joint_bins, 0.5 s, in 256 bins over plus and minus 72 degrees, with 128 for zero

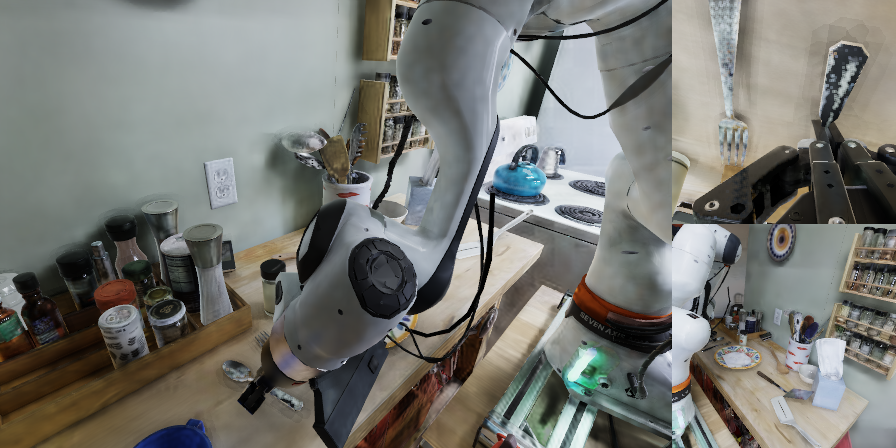R joints 29 27 30 -128 -90 144 114, 338 468 22, 53 8 -84, -29 95 -9, 5. Camera 27 631 472, 63 -63 -45, -69 -72 4

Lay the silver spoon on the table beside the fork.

128 128 128 128 128 128 128 81
